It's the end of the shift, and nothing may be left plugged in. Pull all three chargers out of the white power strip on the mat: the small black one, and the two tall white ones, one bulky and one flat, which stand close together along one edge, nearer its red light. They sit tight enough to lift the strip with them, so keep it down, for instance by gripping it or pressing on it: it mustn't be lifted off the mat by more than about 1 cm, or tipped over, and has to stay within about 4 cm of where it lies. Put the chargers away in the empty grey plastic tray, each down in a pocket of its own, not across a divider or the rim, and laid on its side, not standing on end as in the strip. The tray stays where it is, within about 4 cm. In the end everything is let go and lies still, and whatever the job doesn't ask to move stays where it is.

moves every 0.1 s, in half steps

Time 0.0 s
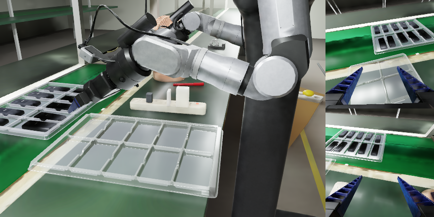C523 R474576544421560511513499599104e591539521 L444575435425558532542503591103e557539391

R507500498495506496500 L507500504500504500500
R516500496490512493500 L514498510500508500500
R527496494481522488500e493500504 L530496519502518501495e498484437
R538496491472532481500e487500509 L539494529502526501495e496476417
R544494486471534479500 L555498533500534500492
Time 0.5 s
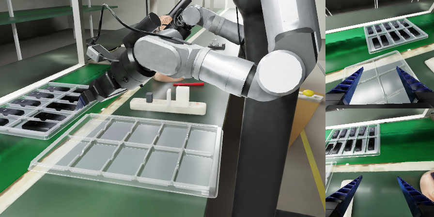C523 R482577542432571515533512594104e589539520 L450574439431558544555502584098e556536380

R544492484469538478500 L565494542504540501494
R544492480467540478500e466502502 L570496540504540501492
R541492475466538479500e466500515 L571498540502540501494
R542494471469536478500 L573498541502540501492
R541494467467538478500 L576498540502540501494
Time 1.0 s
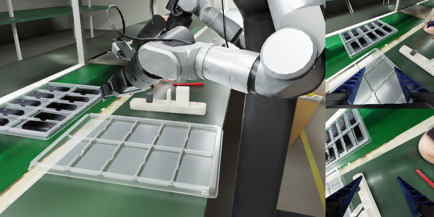C523 R494576536454588511567526570104e581539520 L468573450451556567581500559087e554527364

R537494459465540477500e460498501 L578498538502540501491
R538494457467540478500e486484594 L578498538504540501494
R537496455470536476500 L580498539504540501492
R544500451468536474500e498454646 L580502539502540501494
R547502441467540471500e491462593 L583502537502540501491
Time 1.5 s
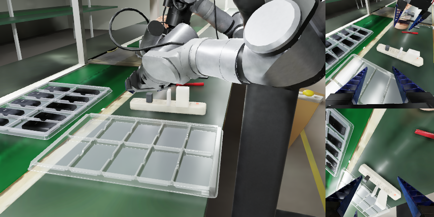C523 R504575523474597494591526531104e577534539 L489572460478553582597500525074e546518355

R543500440468538474500 L583502536502540499494
R535498433468536476500 L586504534502540499492
R534498429466538475500e501498504 L586504532502540501494
R530498428468536476500e506504493 L577504527502534501493
R529500431471534479500 L566504524502530501500e467498507
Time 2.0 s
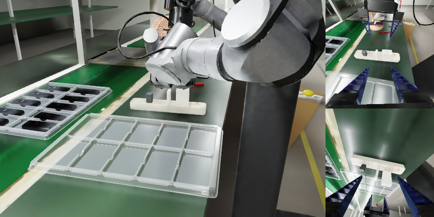C523 R513574505490595471599508493104e576532543 L510572469507551586600500492063e539517355

R522500446477526485500 L545504518502520499500e467494505
R517500465484518489500e514498508 L528504511500514500500
R507500483493508494500e506490521 L511502503500506500500
R505502497 L504500499
hold
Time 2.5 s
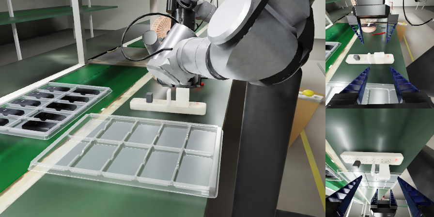C523 R516574498493593463598500482104e579533542 L515572471514550586599500483062e535517356

hold
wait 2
R499514496 L501504504
R498528491 L501508511
R500550479e512494514 L502514521
R500564473e511494512 L503516530
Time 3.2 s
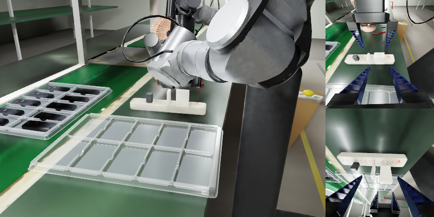C523 R514581496492593464598501481104e580533542 L516575473514550585599500483062e534519358

R505568476 L506520537e478516525
R503562478 L505522539e473514527
R501550482 L506524537
R501538490 L505522539
R502524494e503498505 L504520535
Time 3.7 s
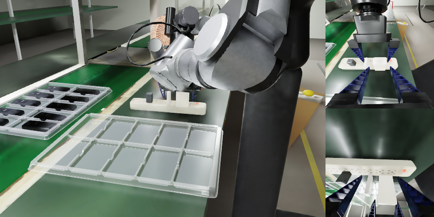C523 R514594492493593464598500482104e581534540 L517580483514550586599500484062e531523364

R503518497e502498507 L503518530e480508523
R502514499 L504514522e475500515
R500510500 L503510518
R500508500 L503508509
R501506498 L502504509
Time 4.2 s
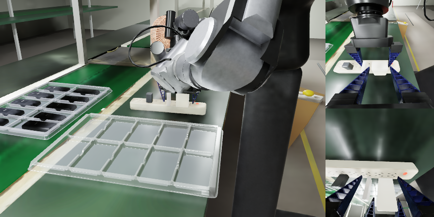C523 R515596492493593464598500482104e581533541 L518583487514550585599500483062e528525368

R501506498 L501502504500500500468e485494502
R501506498 L499500504500500500468e485494500
R501506498 L500502500499500502481
R500506500 L500500500499500502487
R500506500 L500500500500500500487
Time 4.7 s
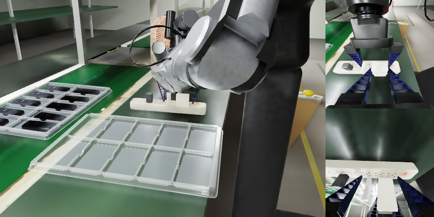C523 R515596492493593463598500482104e581533541 L518583488514550586599500484044e527525368

R501506498 L500500500500500500487
R501506498
R500506500
R500506500
R501506498
R501506498
R500506500
R500506500
R500506500
R501506498 L500496500
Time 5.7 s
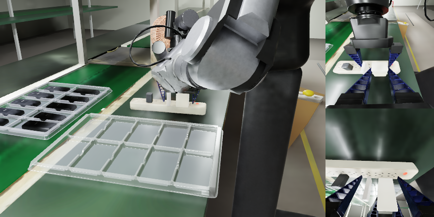C523 R515596492493593463598500482104e581533541 L518583488514550586599500484044e526524368

R500506500 L500494500
R500506500 L498488499
R500506500 L500484500e483488495
R501506502 L499476502e481486494
R503506505 L501470504
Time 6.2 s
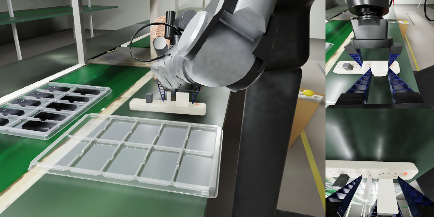C523 R514596491493592463598500482104e581533541 L518581487514551585599500484044e525523367

R503506505 L502466507
R503506505 L501472502
R503506505 L499482502
R503506505 L499492502
R503506505
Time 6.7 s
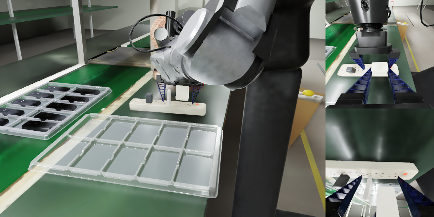C523 R514596491493593463598500482104e581533541 L518576488514550586599500484044e524521366

R503506505
R503506505
R503506505
R503506505
R503506505
R503506505 L498498487496500501490
R503506505 L495496474494500500490
R503506505 L488498442482502503490
R503506505 L484506414469502505490
R503506505 L476510399457502510490
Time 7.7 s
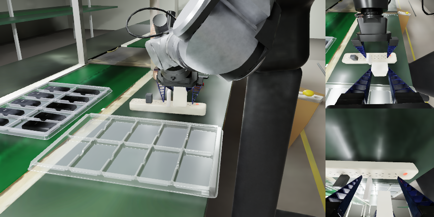C523 R514596491493593463598500482104e581533541 L515578473513565575599500483044e522515360

R503506505 L478514393448502512490
R503506505 L474516392446502513490
R503506505 L474516392448504512490
R503506505 L474516392448504512490
R503506505 L475518390447502511490e476490510
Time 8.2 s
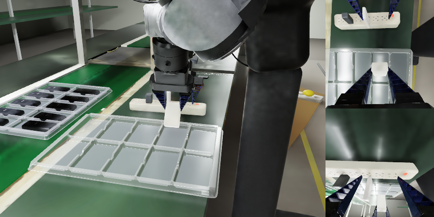C523 R514596491493593463598500482104e581533541 L508583443506594534598501481044e515507358

R503506505 L475518390447502511490e478500516
R503506505 L476518393447502511490
R503506505 L477520391447504511490
R503506505 L475522390447502509490
R503506505 L478526399447500509490
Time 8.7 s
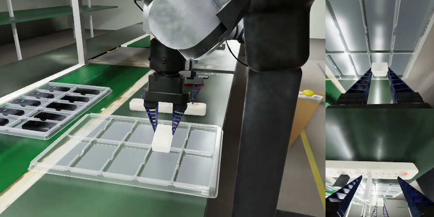C523 R514596491493593463598500482104e581533541 L501588414496599486598501479044e509508364

R503506505 L480530413449502510490
R503506505 L490540445458502508490e471522556
R503506505 L495548469465500506490e470522566
R503506505 L495542488475502505490
R503506505 L498534493486500504490
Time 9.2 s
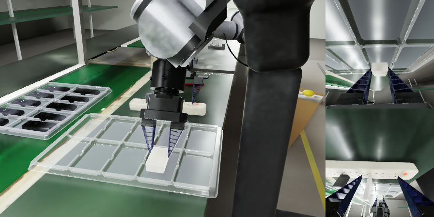C523 R514596491493593463598500482104e581533541 L499597404490590457598500478044e504513377

R503506505 L499520496
R503506505 L501512498e477484514
R503506505 L502508501e478482512
R503506505 L495500496
R503506505
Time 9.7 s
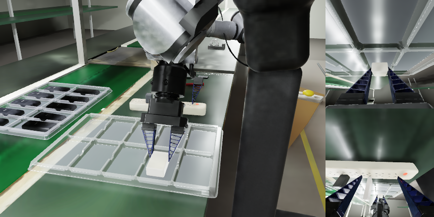C523 R514596491493593463598500482104e581533541 L499600404490589456598500479044e502513379

R503506505
R503506505
R503506505
R503506505
R503506505
R503506505 L500500500500500500514
R503506505 L500500500500500500510
R503506505 L500500500500500500507
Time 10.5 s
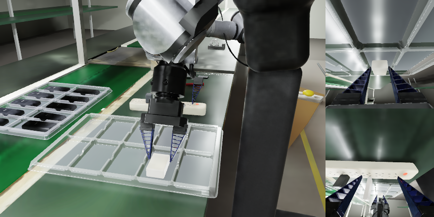C523 R514596491493593463598500482104e581533541 L499600404490589456598500479053e502512379

R503506505
R503506505
R503506505
R503506505 L500492500502500499500
R503506505 L500482500505500497500
R503506505 L501466511516500496500
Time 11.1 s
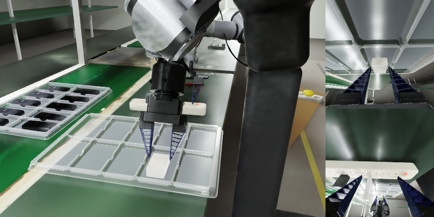C523 R514596491493593463598500482104e581533541 L499597404491590458598500479053e502510377

R503506505 L500456521525500495500e480438463
R503506505 L503458547535500494500e480434461
R503506505 L503466568542502494500
R503506505 L507476588548500492495
R503506505 L507480596551498490495
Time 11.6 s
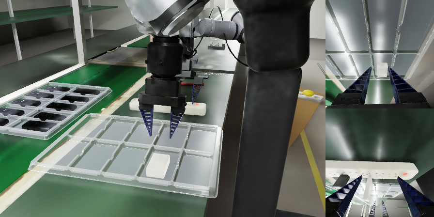C523 R514596491493593463598500482104e581533541 L500589419497600492598501480050e500498367

R503506505 L508482598553498489494
R503506505 L508482598553498489500
R503506505 L509482597552498488495
R503506505 L507484596551498490500
R503506505 L503486595551496490495e529518480
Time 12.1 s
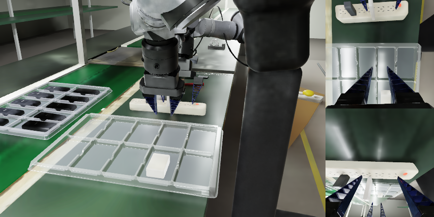C523 R514596491493593463598500482104e581533541 L502584445507592540598501481043e505496360

R503506505 L505484593552496488500e529526486
R503506505 L505484595553496489495
R503506505 L503486595551496490500
R503506505 L503488589547496489495
R503506505 L504488583545496489500
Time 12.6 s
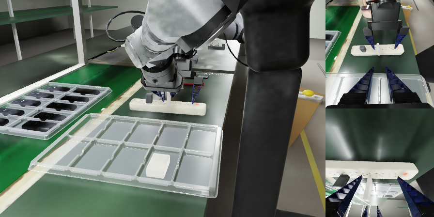C523 R514596491493593463598500482104e581533541 L503579470513563577598501482036e510503360

R503506505 L500494556531496493500
R503506505 L500500535520496496500
R503506505 L497500518511498497500e525532506
R503506505 L498502506e516520503
R503506505
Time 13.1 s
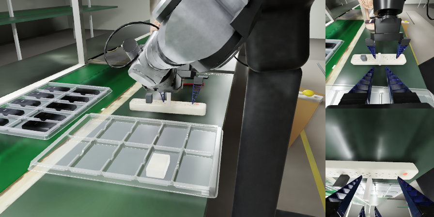C523 R514596491493593463598500482104e581533541 L504578477514552584599500484036e515511362

R503506505
R503506505
R503506505 Le493494502
R503506505 Le491492502
R503506505 Le491492502
R503506505 L501506511
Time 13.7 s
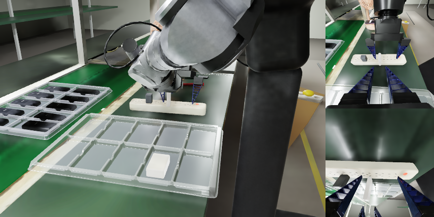C523 R514596491493593463598500482104e581533541 L503579477514551585599500484036e515513363

R503508505 L502512520
R503508505 L506522535
R503508505 L508530544
R503508505 L506520529
R503508505 L502516521
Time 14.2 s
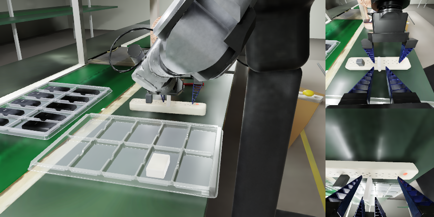C523 R514596491493593463598500482104e581533541 L505584485514551585599500484036e515518369

R503508505 L500518527
R503508505 L505512525
R503508505 L502508513
R503508505 L500504506500498500464
R503508505 L499502504500498500464
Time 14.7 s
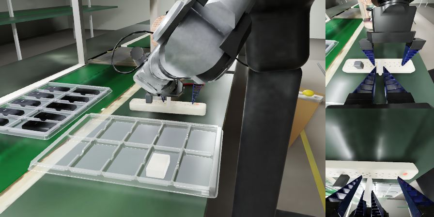C523 R514596491493593463598500482104e581533541 L505586489513552585599500484016e514520373

R503508505 L499498502500500500478
R503508505 L499498502500500500490
R503508505 L499498502500500500490
R503508505 L499498502500500500490
R503508505 L499494502
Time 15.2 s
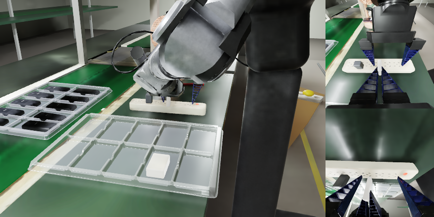C523 R514596491493593463598500482104e581533541 L505586489514552584599500484011e514520373

R503508505 L499490502
R503508505 L499486502
R503508505 L499482502
R503508505 L499476504
R503508505 L501472504
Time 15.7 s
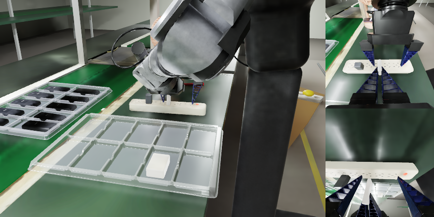C523 R514596491493592462598500482104e581533541 L505584489514552584599499485011e513519372

R503508505 L501476504
R502508507 L500484500
R502508507 L498482501
R503508505 L498482501
R503508505 L499486502
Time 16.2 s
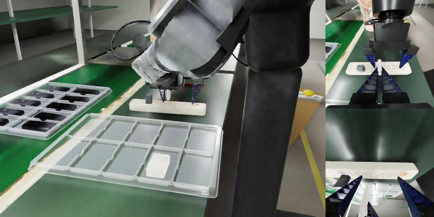C523 R514596491493592462598500482104e581533541 L505580489513552584599500485011e512517371

R502508507 L500492500e488488498
R502508507 L500496500e490490499
R503508505
R503508505
R502508507
R502508507
R503508505
R503508505
R502508507 L498496487498500501490
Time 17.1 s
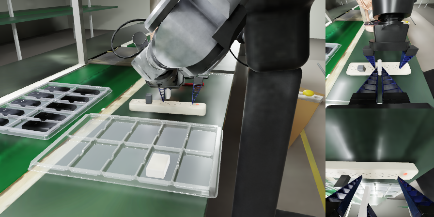C523 R514596491493592462598500482104e581533541 L505579488513552584599500484011e511515370

R502508507 L494494473495500503490
R503508505 L480498442484496510490
R503508505 L470502418472494517490
R502508507 L465506402462492522490
R502508507 L462508399456490527490
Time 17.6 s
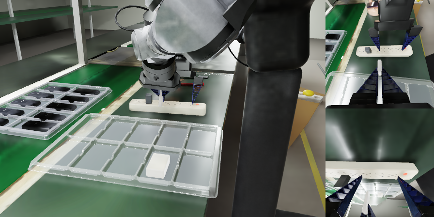C523 R514596491493592462598500482104e581533541 L498581469501572570599510489011e512508361

R503508505 L461510394455490526490
R503508505 L458508396455490526490
R502508507 L457510393455490526490
R502508507 L461510394455490526490
R503508505 L459510392453490525490
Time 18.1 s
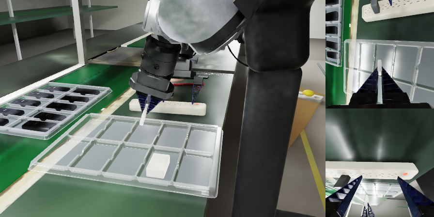C523 R514596491493592462598500482104e581533541 L486584441475591533595529490011e514504358

R503508505 L461512394453490525490
R502508507 L458510396455490526490e507522511
R502508507 L463512395455490524490e511528512
R503508505 L468520405454488522490
R503508505 L472528414454488520490
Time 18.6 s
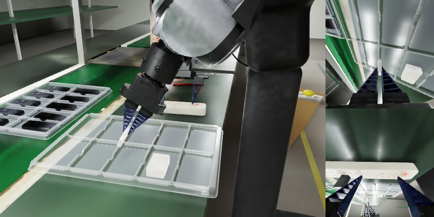C523 R514596491493592462598500482104e581533541 L476587414453588491588545484011e515510362

R502508507 L483540447462488514490
R502508507 L491548468468488509490
R503508505 L497542489480492504490
R503508505 L498534493487494502490
R502508507 L497522495493496502490
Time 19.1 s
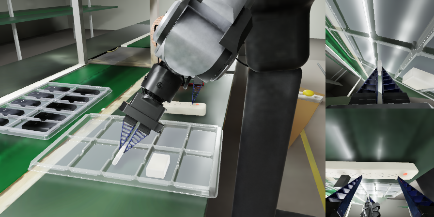C523 R514596491493592462598500482104e581533541 L474596409450581470586547481011e515520372

R502508507 L499512498
R503508505 L497504497
R503508505
R502508507
R502508507
R503508505
R503508505
R502508507
R502508507
R503508505 L500500500500500500514
R503508505
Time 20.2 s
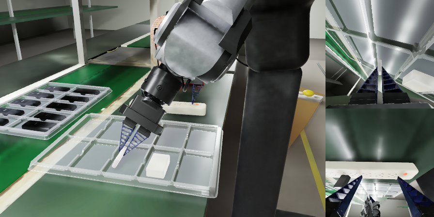C523 R514596491493592462598500482104e581533541 L474598408449580469586547481017e515520373

R502508507
R502508507 L500500500500500500492
R503508505 L500500500500500500491
R503508505 L500500500500500500494
R502508507
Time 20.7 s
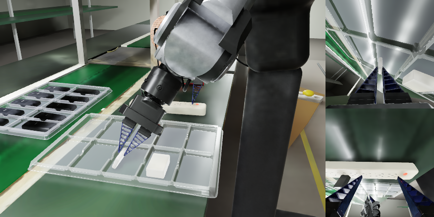C523 R514596491493592462598500482104e581533541 L474597408449580469586547481015e515520373

R502508507
R503508505
R503508505 L500498500500500500512
R502508507 L500494500500500500512
R502508507 L500490500500500500519
